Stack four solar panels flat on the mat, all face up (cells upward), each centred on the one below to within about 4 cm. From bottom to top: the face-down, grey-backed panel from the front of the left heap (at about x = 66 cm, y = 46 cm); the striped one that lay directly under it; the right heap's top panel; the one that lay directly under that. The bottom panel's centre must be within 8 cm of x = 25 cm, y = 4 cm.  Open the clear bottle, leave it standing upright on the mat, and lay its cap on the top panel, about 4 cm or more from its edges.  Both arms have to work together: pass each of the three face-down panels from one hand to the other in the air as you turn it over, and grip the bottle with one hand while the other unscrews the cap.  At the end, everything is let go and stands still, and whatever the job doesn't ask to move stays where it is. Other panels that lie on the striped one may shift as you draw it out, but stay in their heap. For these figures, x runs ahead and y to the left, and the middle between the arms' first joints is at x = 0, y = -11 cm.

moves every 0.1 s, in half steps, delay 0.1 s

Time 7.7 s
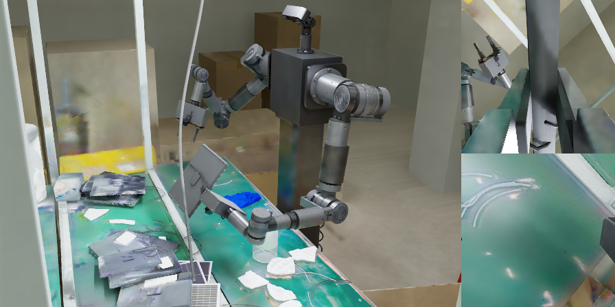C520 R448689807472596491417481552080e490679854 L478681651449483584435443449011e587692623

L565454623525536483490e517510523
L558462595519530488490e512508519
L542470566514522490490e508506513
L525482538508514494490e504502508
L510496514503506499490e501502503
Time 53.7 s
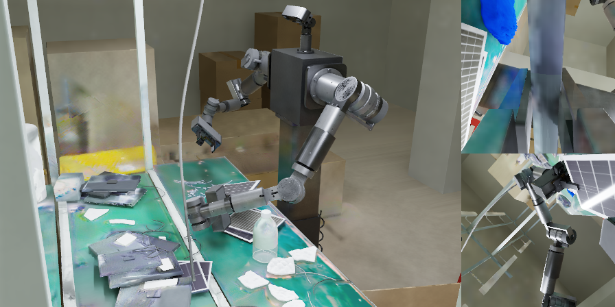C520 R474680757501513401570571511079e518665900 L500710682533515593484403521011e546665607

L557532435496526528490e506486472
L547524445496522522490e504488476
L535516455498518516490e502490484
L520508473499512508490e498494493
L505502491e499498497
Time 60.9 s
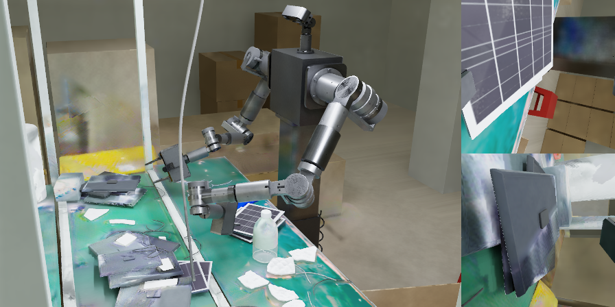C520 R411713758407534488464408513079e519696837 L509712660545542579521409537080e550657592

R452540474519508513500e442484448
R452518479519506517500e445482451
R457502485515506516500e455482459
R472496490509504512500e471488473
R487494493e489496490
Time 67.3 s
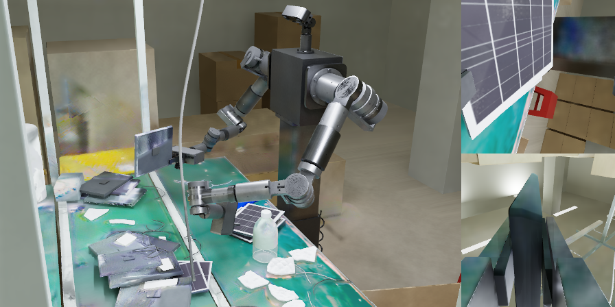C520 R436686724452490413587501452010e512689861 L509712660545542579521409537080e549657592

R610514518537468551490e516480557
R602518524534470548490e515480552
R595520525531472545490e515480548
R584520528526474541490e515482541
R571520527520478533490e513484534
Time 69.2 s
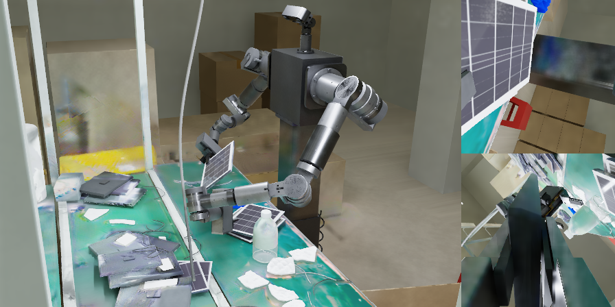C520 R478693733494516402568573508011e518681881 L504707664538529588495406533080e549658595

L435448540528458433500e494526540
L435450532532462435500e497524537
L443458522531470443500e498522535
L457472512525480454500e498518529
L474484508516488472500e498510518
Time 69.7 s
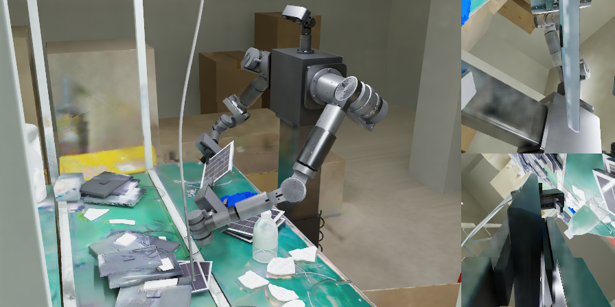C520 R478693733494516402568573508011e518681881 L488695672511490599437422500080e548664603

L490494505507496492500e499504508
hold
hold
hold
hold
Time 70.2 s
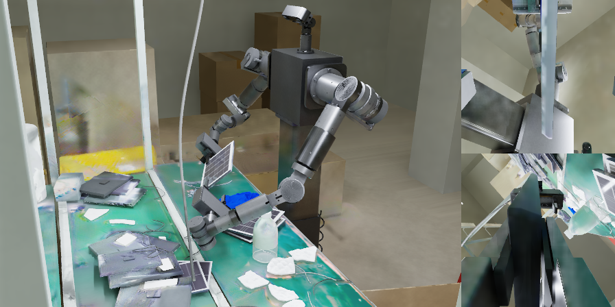C520 R478693733494516402568573508011e518681881 L485694673506484599431428493080e548666606

L500498517e510510501
L499492557e525528507
L503482588e536538513
L509480575e532534511
L510492531e516516503
L506500506
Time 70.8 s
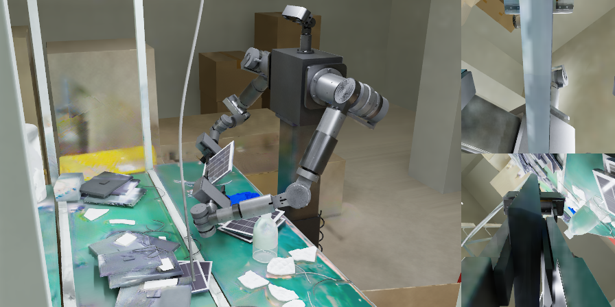C520 R478693733494516402568573508011e518681881 L485690687506484598431428493080e552671608

hold
hold
hold
hold
L500500500500500500460
L500500500500500500460
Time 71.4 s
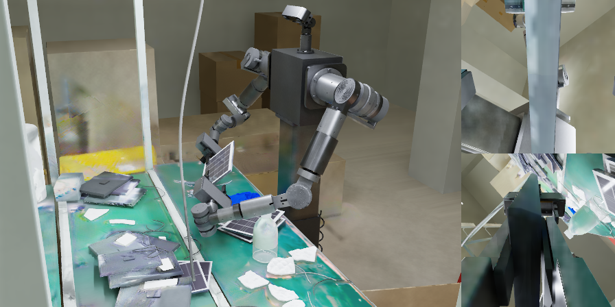C520 R478693733494516402568573508011e518681881 L486690687507484598431428493070e553672608

L500500500500500500460
L500500500500500500460
L500500500500500500471
L500500500500500500490
L500500500500500500490
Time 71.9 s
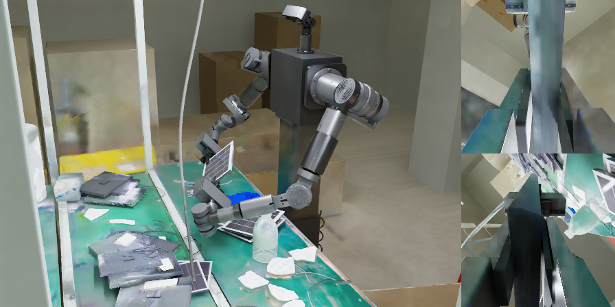C520 R478693733494516402568573508011e518681881 L486690687507484598431428493011e553672608

L500500500500500500490
R500500500500500500540
R500500500500500500540
R500500500500500500540
R500500500500500500531
R500500500500500500519
hold
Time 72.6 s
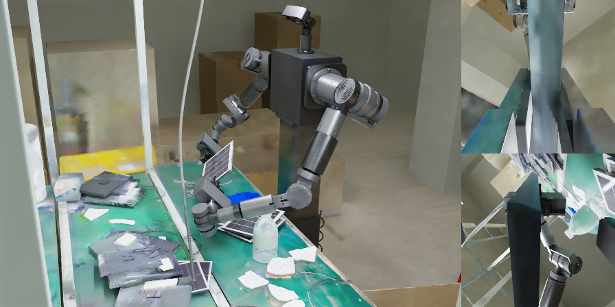C520 R478693733494516402568573508075e518681881 L486690688506484599431428493011e553672608

hold
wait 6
R500498519e502488518
R503494558e505460557
R505490589e508436586
R503492575e507442570
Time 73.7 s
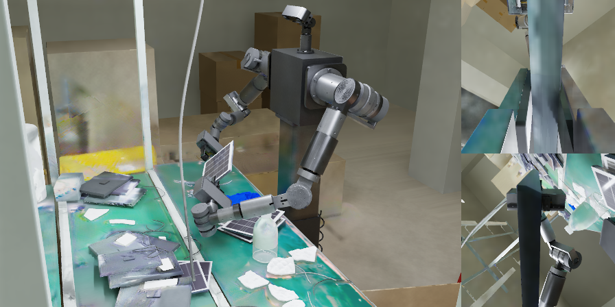C520 R479691740494515401568573507079e518677887 L486690688506484599431428493011e553672608

R499498538e503470533
R497502509
hold
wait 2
L503504499499502504490e499498497
L514514496495504513490e495494496
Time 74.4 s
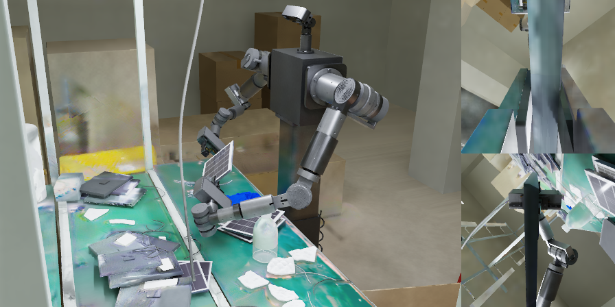C520 R479691748494517402568573508079e519670895 L486690688506484599431428493011e553672608

L525526494489508524490e495490490
L540536489485514535490e491486488
L547542481485520543490e486482486
L552548472485524548490e484478486
L551550463487526548490e483476483
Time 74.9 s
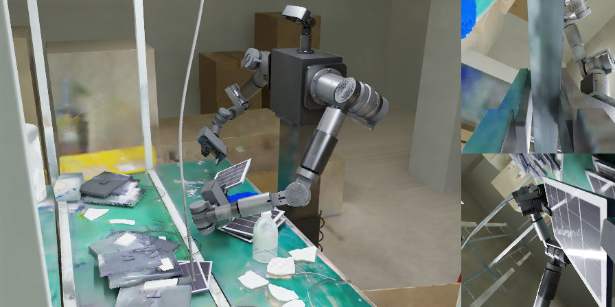C520 R479691748494517402568573508079e519670895 L496700684522500597458410509011e551669605

L552550455488530547490e483474483
L550546450491532543490e484476486
L541538449493530538490e488478487
L533530454495524532490e492482487
L526520463498518523490e496486488
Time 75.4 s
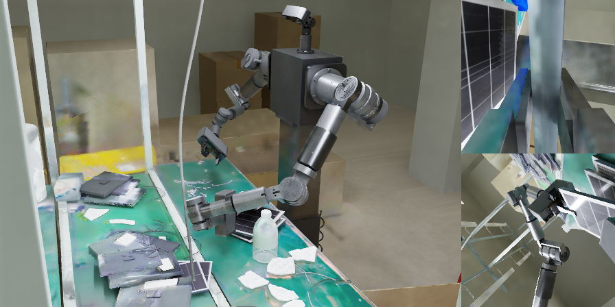C520 R479691748494517402568573508079e519670895 L509712672544521587502403522011e547663602

L516512474498512512490e496492494
L503504491499504504490e496496499
hold
hold
hold
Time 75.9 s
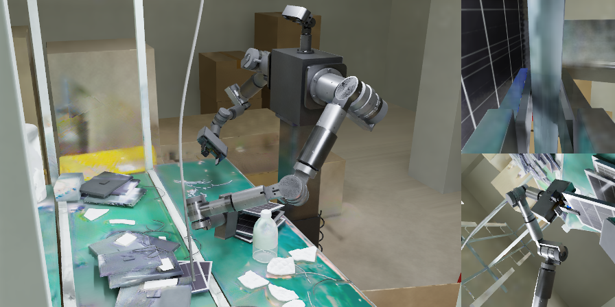C520 R479691748494517402568573508079e519670895 L512714668548526584512403523011e546661600

hold
L500510500
L500520500499502502490
L500512500500502500540
L499500502500500500540
L499498502500500500540
L502500501500500500531
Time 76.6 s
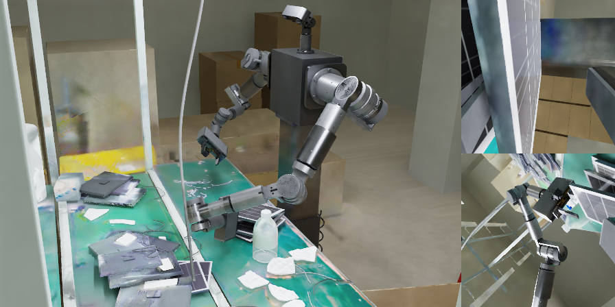C520 R479691748494517402568573508079e519670895 L512716668549526583513403523055e545661602

L500502500498500499519
hold
hold
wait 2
L496502492495500502500
L491504484489500507500
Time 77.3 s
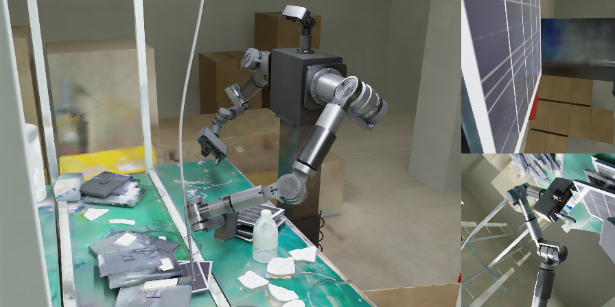C520 R479691748494517402568573508079e519670895 L512716668549526583512403523080e545661602

L490504480487500508500
L490504480487500508500
L490504480487500508500
L490504481487500508500
L494502487492500506500
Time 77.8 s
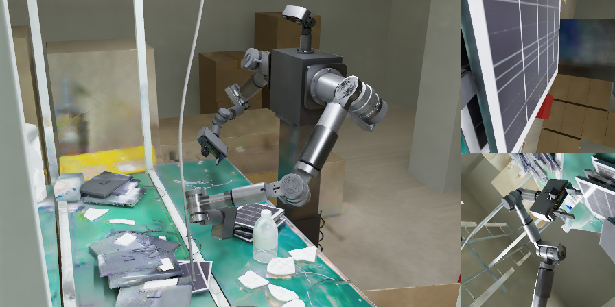C520 R479691748494517402568573508079e519670895 L509717664546540579519408535080e547659597

L498490493
L498478495
L496474494
L496474492
L496474492
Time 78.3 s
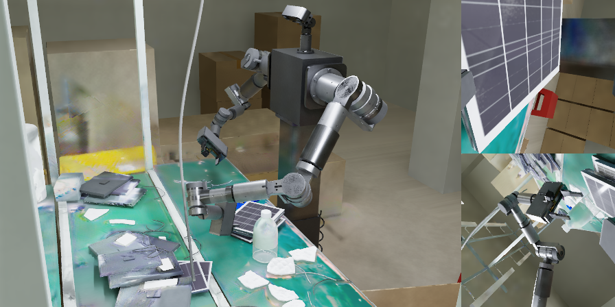C520 R479691748494517402568573508079e519670895 L508714662546543578520409537080e548657594

L496474492
L498484495
L499496497
hold
hold
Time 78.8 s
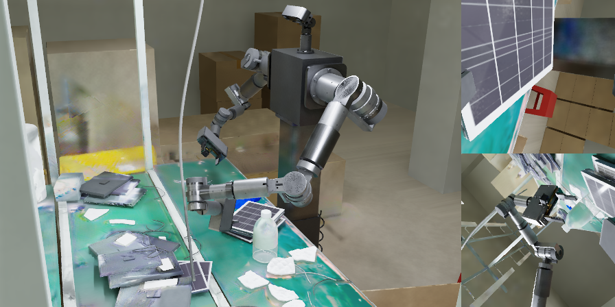C520 R479691748494517402568573508079e519670895 L508710661546543578520410537080e549656592

L501498498504500501500e502504501
L502490494514498507500e517512495
L504478489526494516500e536524489
L511472476534492523500e555534483
L514466460541488529500e568540482
L518462445542484536500e581542480
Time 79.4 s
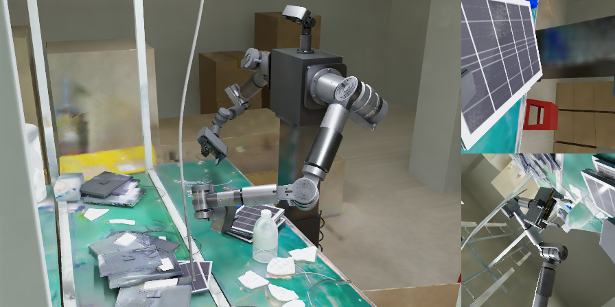C520 R479691748494517402568573508079e519670895 L508703657537531588533407518080e557660589

L521462429540480542500e592540480
L529462417536476547500e600538482
L537464409531474551500e603532484
L544466405524474553500e600524487
L548468407516476550500e593518490
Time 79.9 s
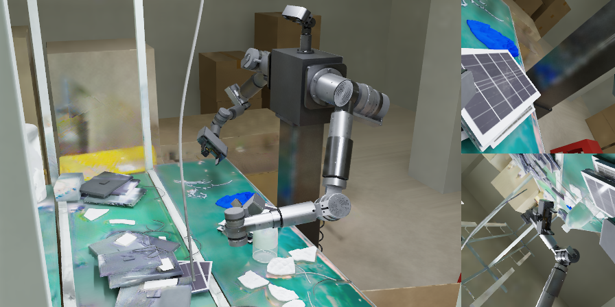C520 R479691748494517402568573508079e519670895 L515691637510509599571429499080e580669585

L547474415509478546500e581512493
L544478429504480537500e570508495
L538484448501486528500e554504498
L523492470500492517500e529502497
L511496487500496506500e513500500
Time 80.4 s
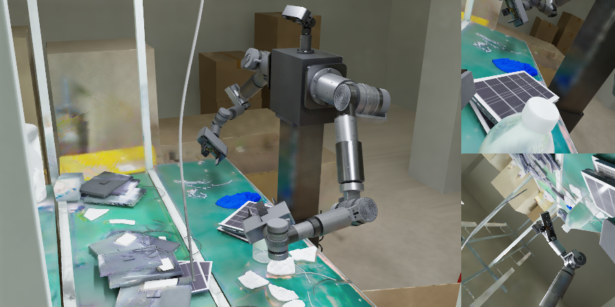C520 R479691748494517402568573508079e519670895 L525685620492503600590457508080e597672583

L503500497
hold
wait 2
L504508499500496506500e507508509
L510526497499486521500e532528530
L522550493494472534500e563546556
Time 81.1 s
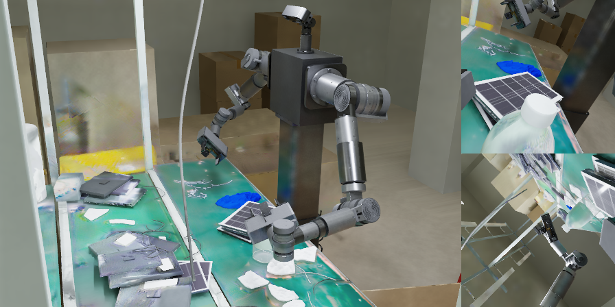C520 R479691748494517402568573508079e519670895 L527685618488502599593464512080e602674585

L537566486488462538500e587554578
L550570478484458534500e597548585
L554562474482462526500e587534578
L543544481486476514500e560520553
L521518495494490504500e524506521
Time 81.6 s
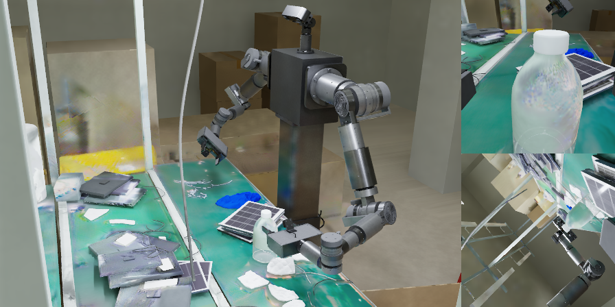C520 R479691748494517402568573508079e519670895 L536700612456507590590497544080e620684602

L504504499
hold
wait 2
L480510544501502498500e495514526
L441520623e489538579
L433512642501500503500e488542593
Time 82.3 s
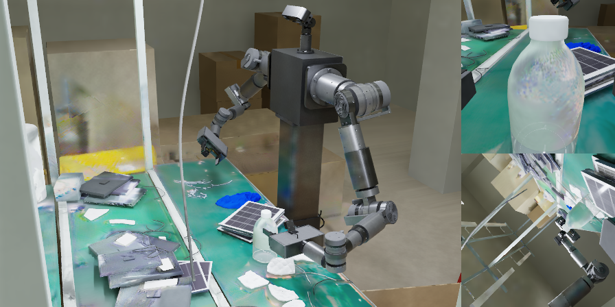C520 R479691748494517402568573508079e519670895 L536702615454509588589498547080e622686606

L469500576e494522553
L495498520
hold
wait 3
L500510500
L500520500
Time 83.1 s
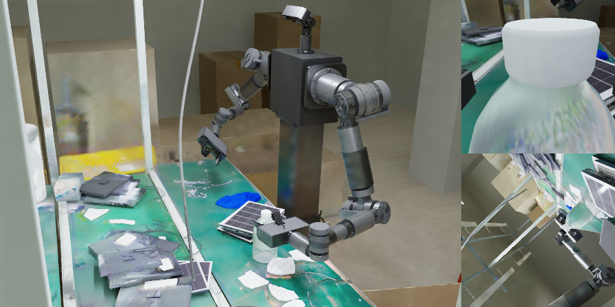C520 R479691748494517402568573508079e519670895 L528704633454508588589499546080e621691618

L500514500502500501460
L500504500502500501460
L500500500500500500460
L500500500500500500460
L500500500500500500460
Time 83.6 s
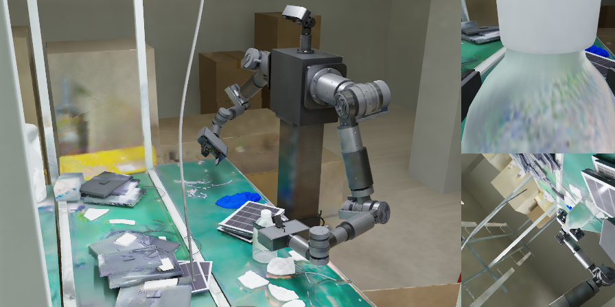C520 R479691748494517402568573508079e519670895 L528707633454507588589499546071e621691618

L500488500
L500476500
L500474500
L500474500
L500472500
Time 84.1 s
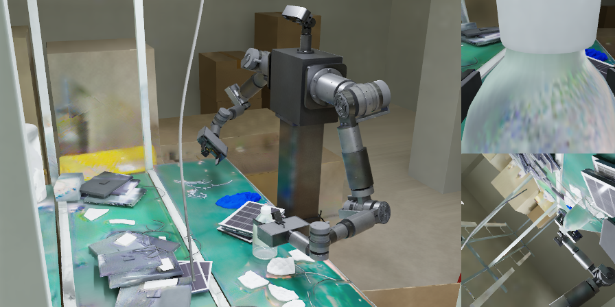C520 R479691748494517402568573508079e519670895 L528702633454508588589499546071e621691618

L500472500
L500474500
L502472501
L503472499
L501472498
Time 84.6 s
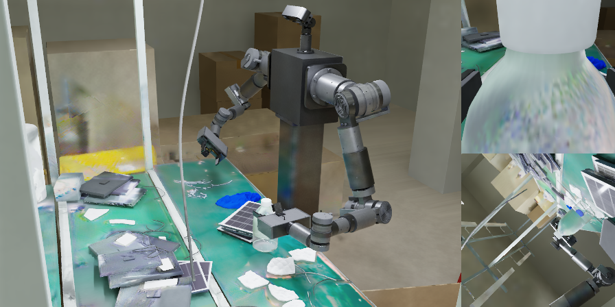C520 R479691748494517402568573508079e519670895 L528695633454508588589499546071e622691617

L500472500
L500472500
L500484500
hold
hold
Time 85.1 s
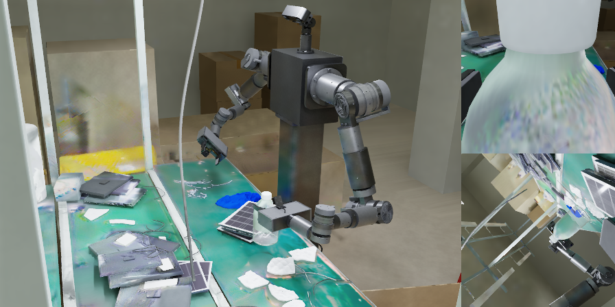C520 R479691748494517402568573508079e519670895 L528689633454508588589499546071e622690616

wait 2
L492500506e496500501
L468504518504500499490e480504502
L439508540510502497490e460510505
L411510564511504498490e440512508
L392508589511506498490e423512513
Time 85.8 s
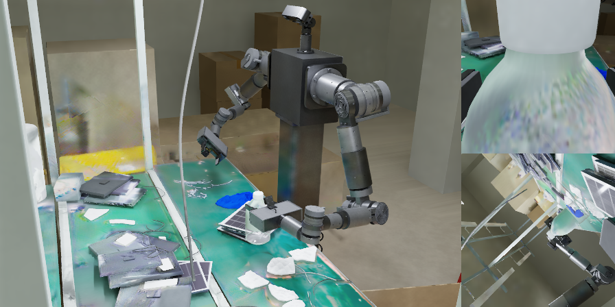C520 R479691748494517402568573508079e519670895 L518691638454505589589496546070e616691617

L382504611510510497490e408510514
L374498634507512498490e396506518
L379492648504514499490e391500521
L392486661500516500490e390494523
L408484663495516502490e394488524
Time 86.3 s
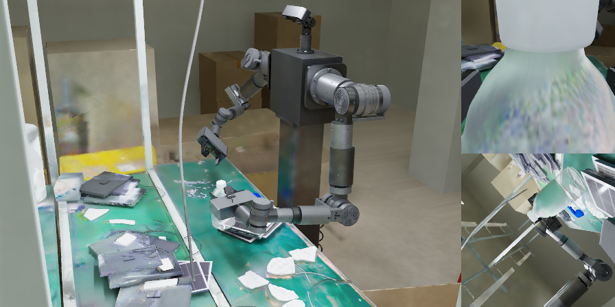C520 R479691748494517402568573508079e519670895 L487693671462502593592490538070e593693621

L422480659492516506490e398482523
L444480646491516507490e409480523
L458482623491512507490e425480520
L472486592492510506490e445482517
L488490553494508504490e466488511
